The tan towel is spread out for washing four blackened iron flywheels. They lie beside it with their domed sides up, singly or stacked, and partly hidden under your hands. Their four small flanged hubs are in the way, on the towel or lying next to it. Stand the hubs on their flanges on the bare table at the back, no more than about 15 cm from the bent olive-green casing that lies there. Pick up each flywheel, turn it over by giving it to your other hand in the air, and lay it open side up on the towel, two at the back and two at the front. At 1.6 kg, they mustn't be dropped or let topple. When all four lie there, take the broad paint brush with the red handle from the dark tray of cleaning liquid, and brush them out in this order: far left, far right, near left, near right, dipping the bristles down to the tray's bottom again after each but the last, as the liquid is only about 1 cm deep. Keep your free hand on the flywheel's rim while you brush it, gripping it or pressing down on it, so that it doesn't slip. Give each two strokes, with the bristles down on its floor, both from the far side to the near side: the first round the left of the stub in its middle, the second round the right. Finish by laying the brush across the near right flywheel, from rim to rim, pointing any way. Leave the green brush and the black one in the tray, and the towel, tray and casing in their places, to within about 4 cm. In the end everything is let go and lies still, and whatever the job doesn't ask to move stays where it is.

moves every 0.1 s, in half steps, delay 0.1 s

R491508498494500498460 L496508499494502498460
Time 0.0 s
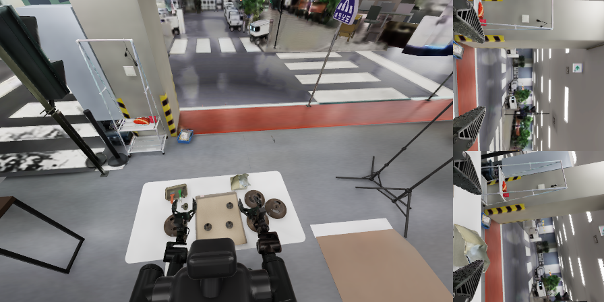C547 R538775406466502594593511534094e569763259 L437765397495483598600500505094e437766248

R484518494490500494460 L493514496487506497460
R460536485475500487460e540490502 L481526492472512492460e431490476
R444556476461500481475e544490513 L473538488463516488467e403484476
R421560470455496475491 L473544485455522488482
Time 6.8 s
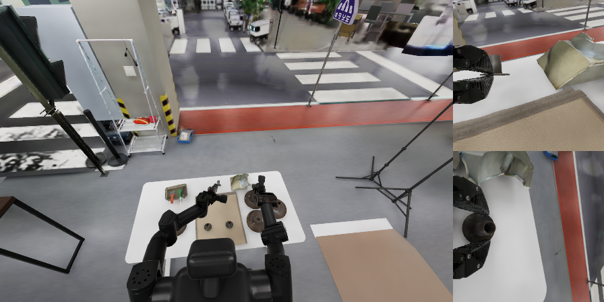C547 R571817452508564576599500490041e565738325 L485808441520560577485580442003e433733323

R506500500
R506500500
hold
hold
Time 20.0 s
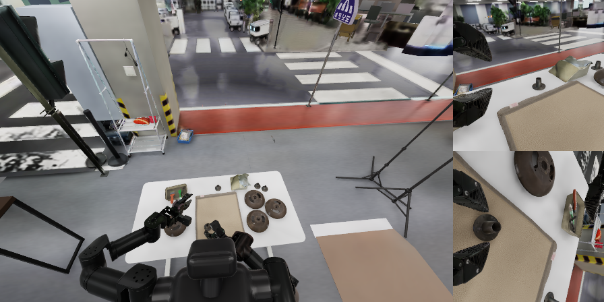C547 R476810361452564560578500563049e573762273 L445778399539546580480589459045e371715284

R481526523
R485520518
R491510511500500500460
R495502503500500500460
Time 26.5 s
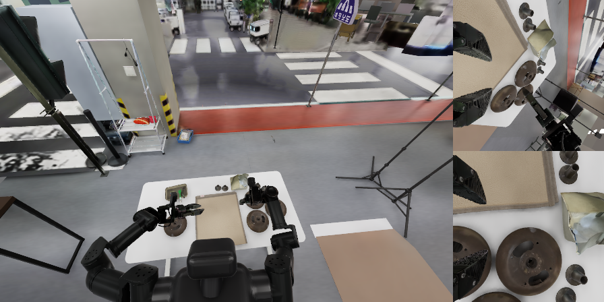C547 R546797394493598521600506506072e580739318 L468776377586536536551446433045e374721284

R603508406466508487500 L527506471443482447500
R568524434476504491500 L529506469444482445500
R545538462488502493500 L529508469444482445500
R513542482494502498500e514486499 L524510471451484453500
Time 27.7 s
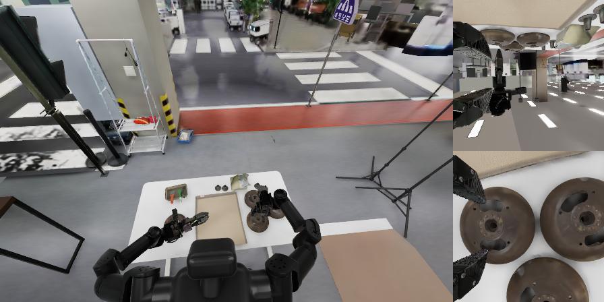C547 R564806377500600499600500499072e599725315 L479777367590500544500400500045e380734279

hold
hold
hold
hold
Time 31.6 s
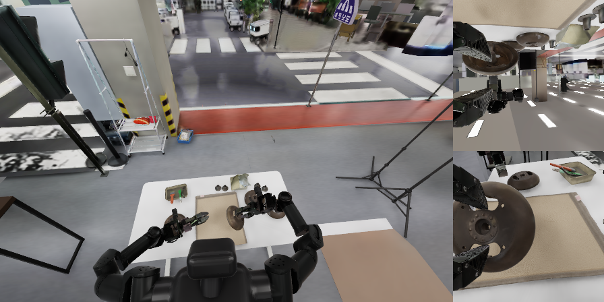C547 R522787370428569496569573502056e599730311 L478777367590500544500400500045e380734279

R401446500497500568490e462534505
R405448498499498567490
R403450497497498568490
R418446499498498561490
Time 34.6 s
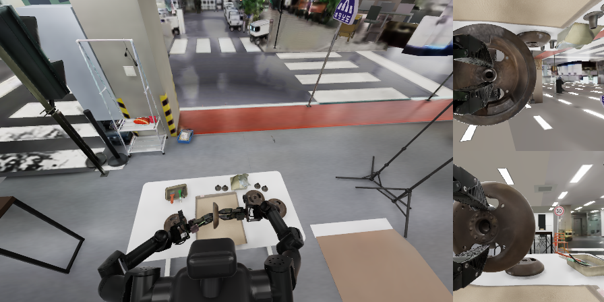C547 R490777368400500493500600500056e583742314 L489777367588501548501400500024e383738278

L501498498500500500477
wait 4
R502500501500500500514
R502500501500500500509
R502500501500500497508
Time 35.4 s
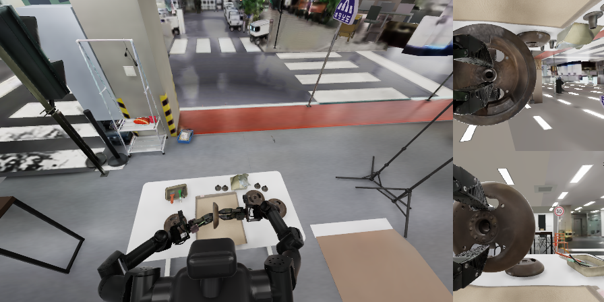C547 R490776368400499493499600500060e583742314 L489777367588501548501400500024e383738278

R502506501
R502506501
R500504500
R500504500
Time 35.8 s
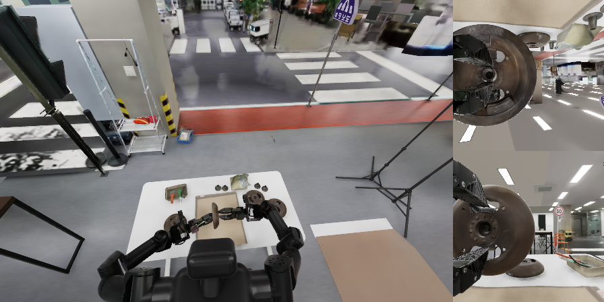C547 R490776368400500493500600500064e583741314 L488778367588502548502400501024e383738278

R503504500500500500510
R507504501500500500510 L503496500
R511504499500500500519 L503496500
R517508501500500497514 L500494503
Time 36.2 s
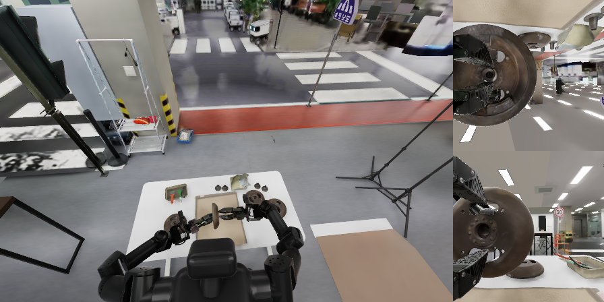C547 R491775368400498493498600500073e584741314 L489778366588502547502400501024e383738278

R529512503498500496509 L499494504
R537522500498500493500 L496490507
R541530495498500493500 L502490507503500503490
R542528496498500493500 L506492505502502510490
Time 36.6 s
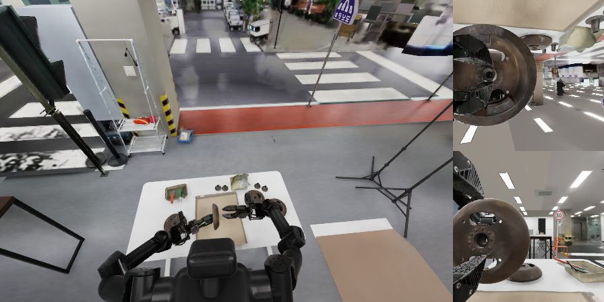C547 R495773370400496493496600501084e585739315 L489779366588503547503400502024e383738278

R571532502500496487500e528466513 L520498501504504527490
R601532507503494484500e533452520 L530498499506506536490
R620542519516486469488 L541498495507510548490
R621548524523478457488 L546500495506510558490
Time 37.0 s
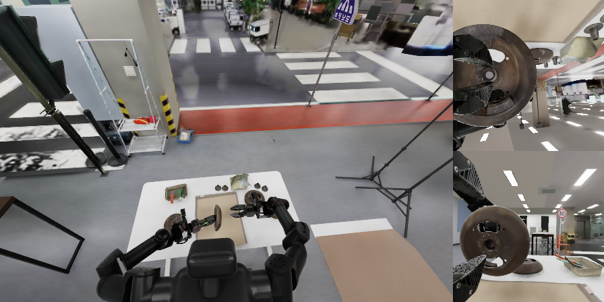C547 R510774371401502489501600505083e589732318 L493783365587524544526403501024e382737279

R615538534530474452490 L552498497507510560490
R615540534532472449495 L558494494507512560490
R615542534532472449500 L560498491507514560490
R618542534532474449500 L559500495507514563490
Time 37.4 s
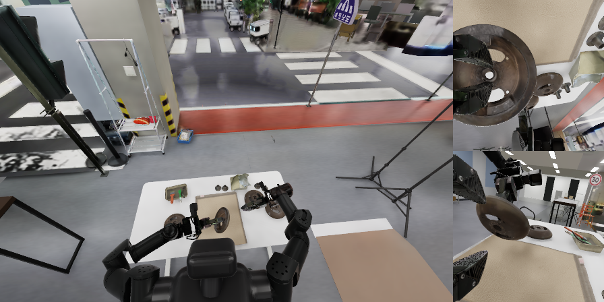C547 R531780378410534474526592530073e590719326 L501788363569561538567426496024e388738289

R619540532532474449500 L558502496507514563490
R620538531531472450500 L557502498507512563490
R618536531533472452500 L550510500507510563490
R619536532533472452500 L549514497507512563490
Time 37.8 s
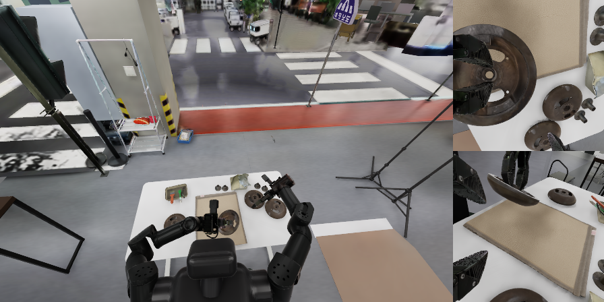C547 R552785385432567471544569558073e591711329 L511791360537586535593465487024e407741307

R622536532533472452500 L540530499506510552490e613466574
R622534532533472452500 L529544503505506541490e590462557
R623534530533472452500 L501562511505500528490
R622532529533472452500 L491570514503498515490
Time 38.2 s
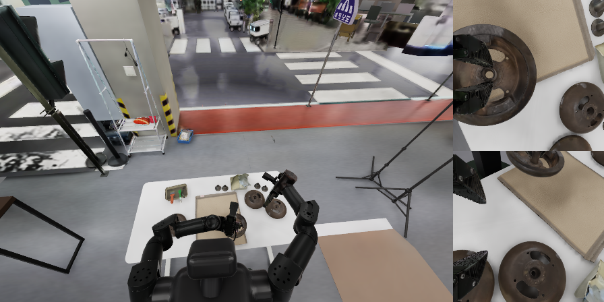C547 R574790393463591480546537581073e597706327 L519798358512593535598495480024e428737319

R616534527530474455500 L487568510502498507490
R612534526529474456500 L488562505502498507490e507500501
R586546515520482467500 L491544505503498505490e505492507
R559558505511490478500 L488528511503498505490
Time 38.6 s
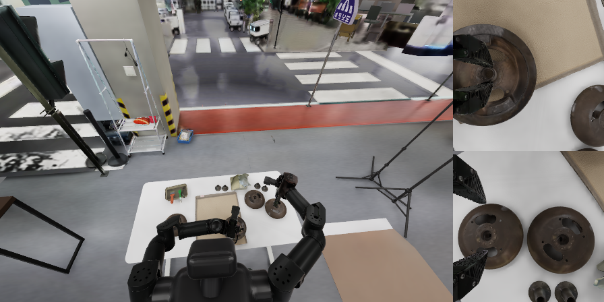C547 R594795400493600497535505593073e603704322 L519810358509593535598498480024e431738319

R538560495503496487500 L490514515505498504490
R525554492501500493500 L490514515505496504490
R521534494 L491508511505496504521
R519518493 L491504508502498504521
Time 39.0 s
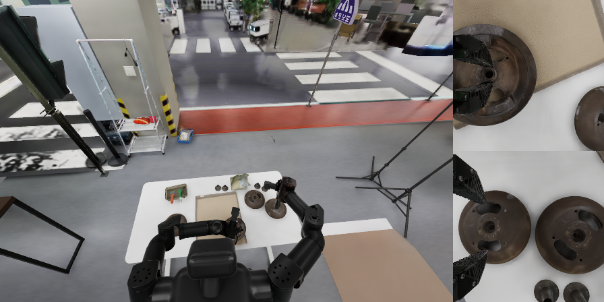C547 R598803401498600501532500595073e602707322 L519814359509593536598498480025e431737320

R518510497 L491502505502498504518e500494506
R518510497 L483512501500498506507
R518510497 L482514500501498508500
R519510495 L480514499499498507500
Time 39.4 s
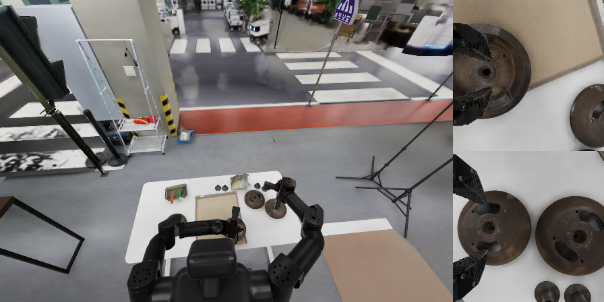C547 R598804401498600501533500595073e602708322 L520812360510593537598498480043e432736320

R514508496 L487512500
R511506496 L490508499
R507502498 L494506500
R504502498 L496502499
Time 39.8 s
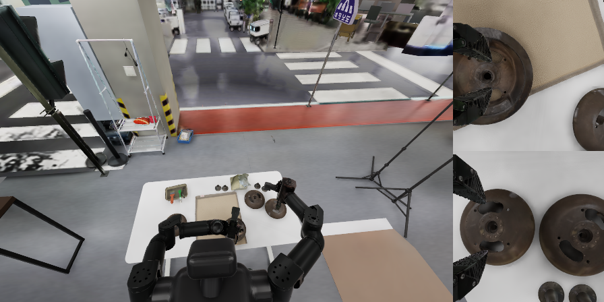C547 R600805400500600501533499595073e602708321 L519814359508593536598500481043e432737320

L497502500
hold
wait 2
R500516500
R501532498
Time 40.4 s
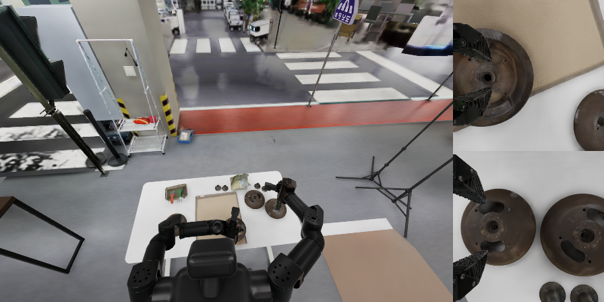C547 R600806400500600501533499594073e602708322 L518814359507593536598500481043e432737320

R498540499499500502495
R498540499499500502495
R497530500499502502491
R496520499499500502494
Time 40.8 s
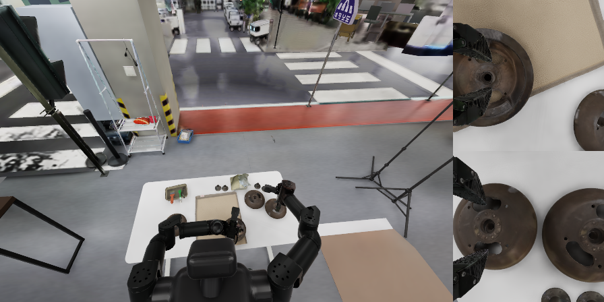C547 R601813400500600501533499594069e600711323 L518814359507593536598500481043e432737320

R496510502500500500494
R496508502
R496504502502500501460
R497502500502500501460
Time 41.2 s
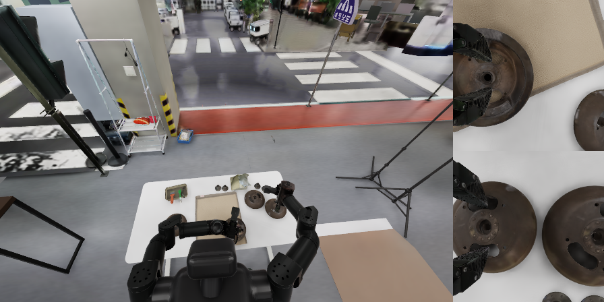C547 R601815400500600500533499594059e598713323 L518814359507593536598500481043e432737320

R497500500500500500460
R497500500500500500460
R497500500500500500460
hold
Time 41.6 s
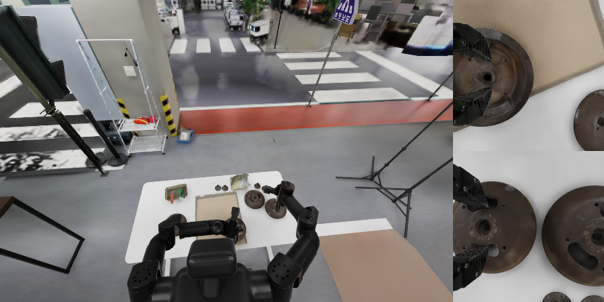C547 R601815400500600501534499594057e599713323 L518814359507593536598500481043e431736320

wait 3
R499488502 L500486500
R499476502 L500472500
R494454500499500502490 L500440503
R494434510500504503490 L499418504503500497500
R467420511495512509490 L489422509503498481500
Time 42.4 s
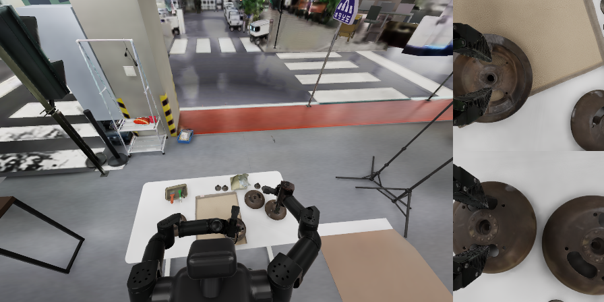C547 R599812397500600497534503594057e600711322 L518807359507593536598500481043e429735321

R442418504488518514490 L477440509501496467500e407474495
R407418495482522521490 L454458511497492453500e368482465
R390418494479528525490 L444462511498494443500
R381432489474532528490 L432468513497490438500
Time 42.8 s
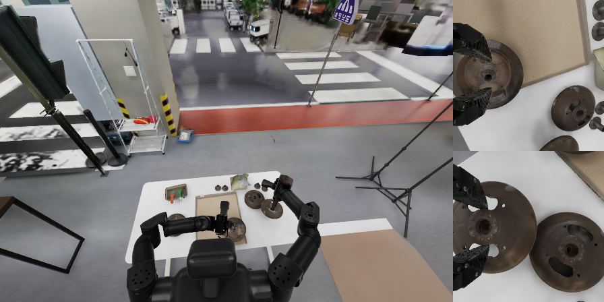C547 R587800393488598484546519587057e598707326 L513796361532588535595472484043e411731317

R381444486472534527490 L433468509496490436500
R382452482471534528490 L431470507495490438500
R379450482470534530490 L430472509495490438500
R378452481470534532490 L430474509495490438500
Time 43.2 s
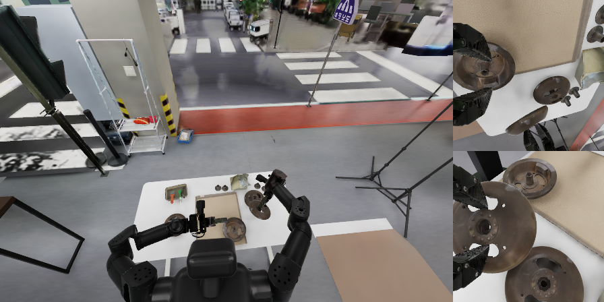C547 R563792386465588469559546566057e588707332 L502788363567564536571431490043e386728298

R376454480472534534490 L427478512493488440500
R377458475472534539490 L429480510493488440500e474502441
R378460474475532542490 L429482510493490440500e489512457
R380464475479532547490 L437486510494492445500
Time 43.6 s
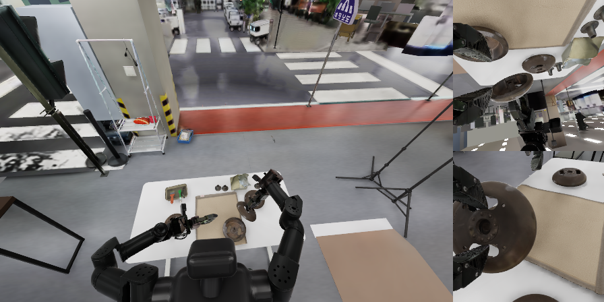C547 R540786380439571464559571539057e581711334 L489780365588528540532405496043e377726285

R377464475480530551490 L443488512495492454500
R378462474482530553490 L462492508496494468500
R380462475485530555490 L478500505497496482500
R380456475485530558490 L492498501499498492500
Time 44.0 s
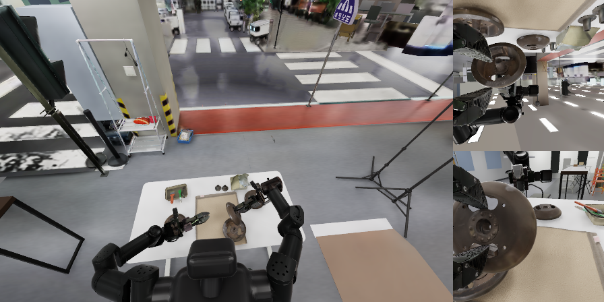C547 R518784374415545472541589518057e583722329 L479777367590502543502400500043e378729283

R383454475485530558490e502584439
R402454480488526552490e501568443
R421462486490522543490
R448470493493516530490
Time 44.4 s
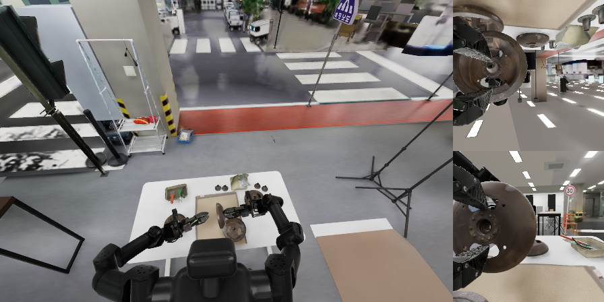C547 R497781369402514487514599503057e583738318 L478777367590500544500400500043e378730282

R460460498497510526490
R478456508500506518490
R487456512503502515490
R493460512503500513490e505492507
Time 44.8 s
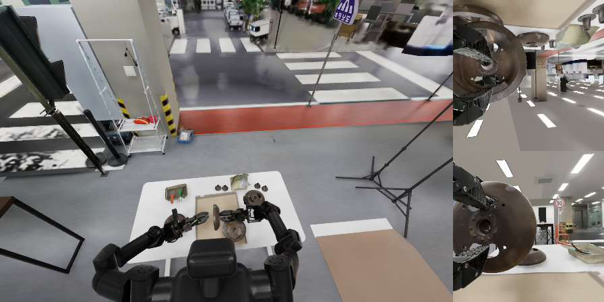C547 R492782366400505492505600499057e581744313 L478776367590500544500400500043e378730282

R493460512502502510490e505490507
R495460512502502510490
R494462510504500511490
R495472509504500508490
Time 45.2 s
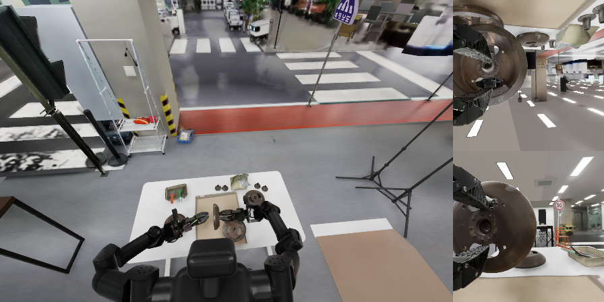C547 R491780367400503493503600499057e582743313 L478776367590500544500400500043e378730282

R496484507
R499492502
R500496500
hold
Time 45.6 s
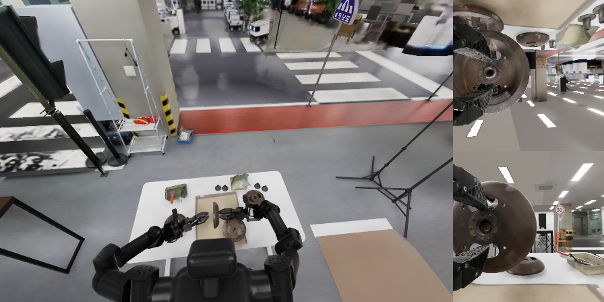C547 R491777368400501493501600500057e582743313 L478776367590500544500400500043e378730282

hold
R499496502
hold
hold
hold
